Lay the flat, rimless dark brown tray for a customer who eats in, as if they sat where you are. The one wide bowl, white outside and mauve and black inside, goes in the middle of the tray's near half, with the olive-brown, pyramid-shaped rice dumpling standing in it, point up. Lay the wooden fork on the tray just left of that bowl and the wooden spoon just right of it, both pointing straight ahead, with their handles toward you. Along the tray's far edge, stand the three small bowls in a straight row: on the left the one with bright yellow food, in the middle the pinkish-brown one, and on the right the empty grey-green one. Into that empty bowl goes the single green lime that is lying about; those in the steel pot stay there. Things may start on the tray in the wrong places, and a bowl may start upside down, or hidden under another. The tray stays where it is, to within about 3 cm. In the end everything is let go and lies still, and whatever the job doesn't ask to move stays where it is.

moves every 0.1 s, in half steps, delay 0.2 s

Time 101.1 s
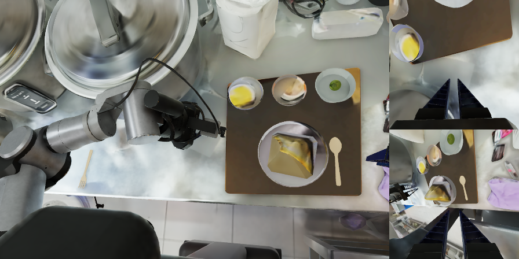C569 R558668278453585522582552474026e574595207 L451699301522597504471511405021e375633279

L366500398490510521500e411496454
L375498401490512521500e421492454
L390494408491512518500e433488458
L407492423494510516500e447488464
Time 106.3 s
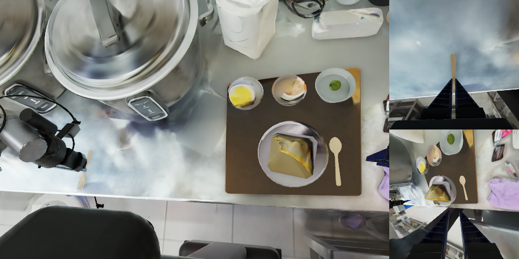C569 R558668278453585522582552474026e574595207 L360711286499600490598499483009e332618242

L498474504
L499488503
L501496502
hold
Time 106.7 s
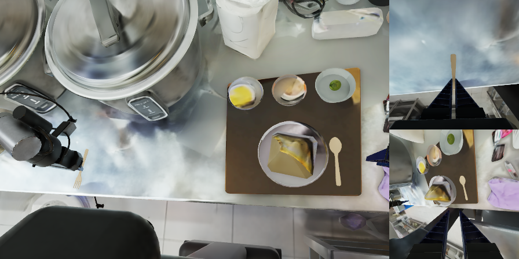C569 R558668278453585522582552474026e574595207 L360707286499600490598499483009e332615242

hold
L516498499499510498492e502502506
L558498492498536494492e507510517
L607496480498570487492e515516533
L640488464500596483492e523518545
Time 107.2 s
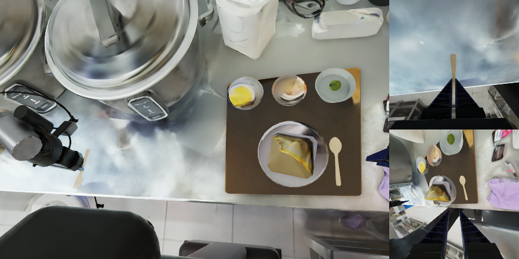C569 R558668278453585522582552474026e574595207 L369707285500599490593496465009e333616246

L647480449503610483492e530516555
L634476438503614486492e536510560
L607474437502606489492e538504559
L574476445504586492492e531498546
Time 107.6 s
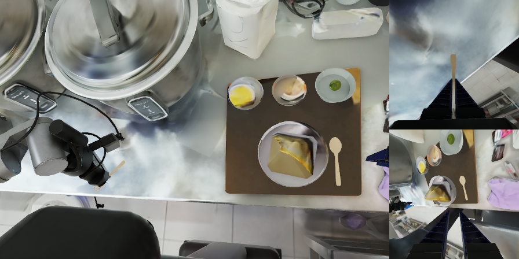C569 R558668278453585522582552474026e574595207 L394704276503599489549489414009e338619253

L540484466505552497492e519496528
L514492485502520499492e508498512
L503498498
hold
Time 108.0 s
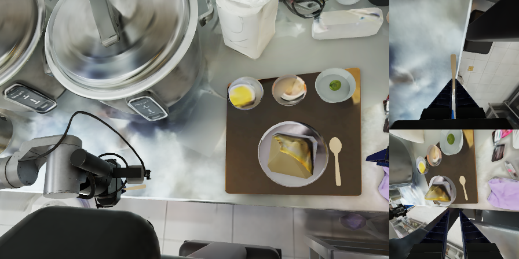C569 R558668278453585522582552474026e574595207 L405700268502600491510490401009e342619261

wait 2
L509500503501504497492e503502505
L536502514502514492492e517506518
L572506531504528485492e535510537
L606506542507540478492e553512553
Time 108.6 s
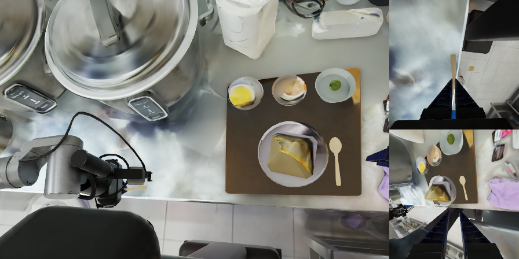C569 R558668278453585522582552474026e574595207 L410700270506599491501491400009e347620265

L629504548510552476492e571508563
L646502548515562475492e590500569
L657498546521570478492e606488571
L661496541527576482492e621476565
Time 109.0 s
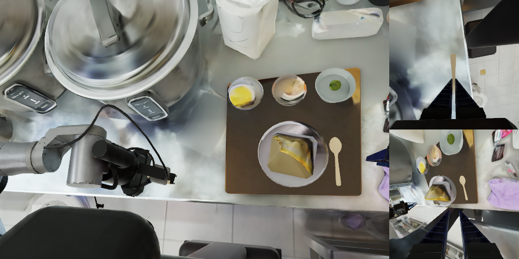C569 R558668278453585522582552474026e574595207 L439701279520598494459503409009e363620276

L658496533529578485492e629466555
L647496531535578491492e632456541
L632498527538574496492e631450525
L616500521538570499492e620450510
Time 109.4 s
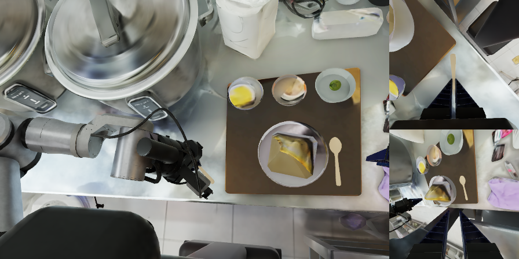C569 R558668278453585522582552474026e574595207 L471700284529596501418525449009e387614286

L595500523536562503492e605454499
L575498522532552505492e588460491
L554498516526538502492e565468490
L529500511516522502492e536480493
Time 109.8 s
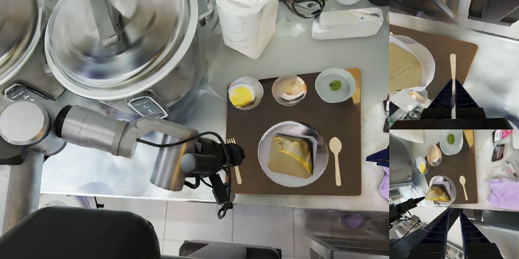C569 R558668278453585522582552474026e574595207 L490700287531595511405531496009e406607287

L510500508507508503492e515494497
L502500503
hold
hold
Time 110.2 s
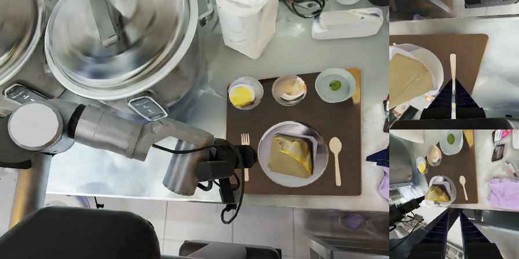C569 R558668278453585522582552474026e574595207 L493700288530594514405530503009e412604286

hold
L502510499
L502520499
L501524497
L500520500e517486496
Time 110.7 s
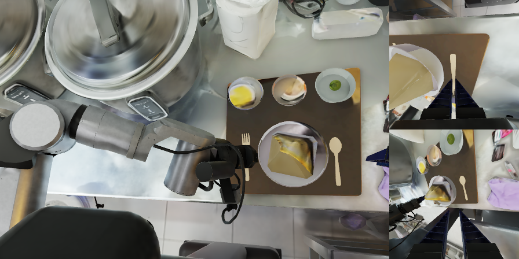C569 R558668278453585522582552474026e574595207 L493702288530594514405530504009e413604286

L500518500e518480495
L499514506
L499514503
L500514500
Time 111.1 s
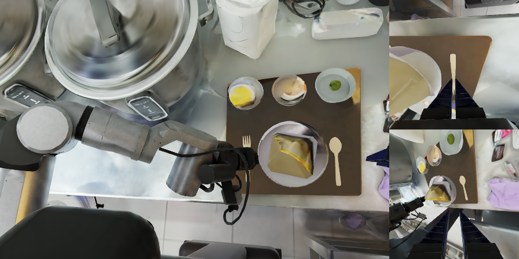C569 R558668278453585522582552474026e574595207 L493706288530594514405530503009e415604285

L500514500
L500508500e508494497
L500502500500500500514e506490498
L499500503500500500512
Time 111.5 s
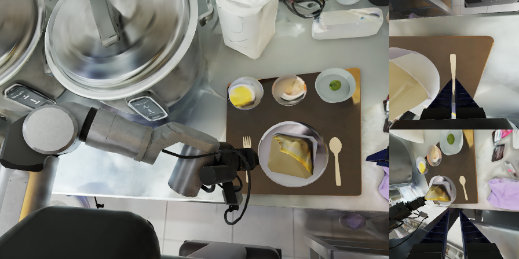C569 R558668278453585522582552474026e574595207 L493708287530594513405530503009e416605285

L498500501500500500508
hold
hold
hold
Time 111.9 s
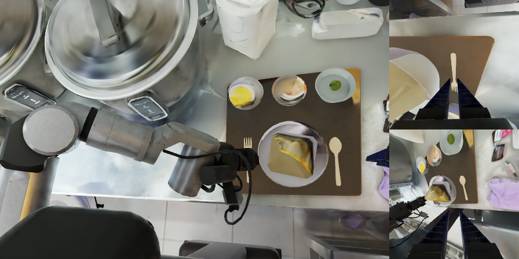C569 R558668278453585522582552474026e574595207 L493708288530594514405530503019e416604285

L497490499
L494480499
L493476497
L493476497
L496486498
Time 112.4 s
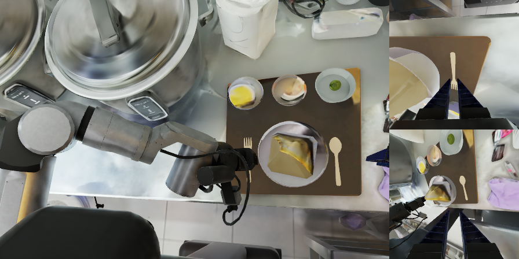C569 R558668278453585522582552474026e574595207 L492705287530594514405530503019e415602285

L500494500
hold
hold
L488488503500496500500e488488501
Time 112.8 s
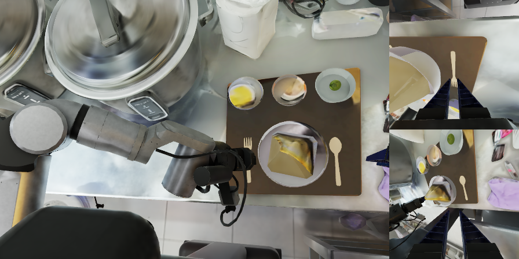C569 R558668278453585522582552474026e574595207 L491703287530594514405530503019e412598285

L457460512498488501500e463462503
L424428515498478501500e435432500
L403408510501474502500e417414491
L399408493501474502500e413414479
L413422486500478500500e423428475
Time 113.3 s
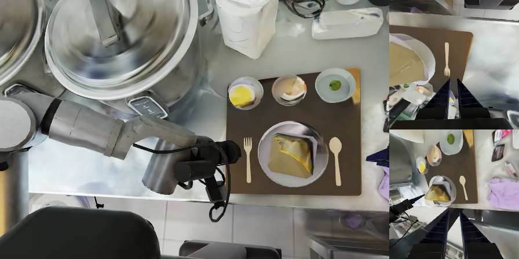C569 R558668278453585522582552474026e574595207 L477691290527595517405529489019e403590284

L443450488500488500500e449454479
L478480493e480482492
L495496496
hold
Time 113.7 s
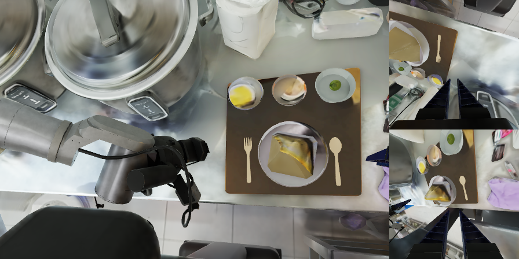C569 R558668278453585522582552474026e574595207 L465680288525595520407529479019e392579281

hold
hold
hold
hold
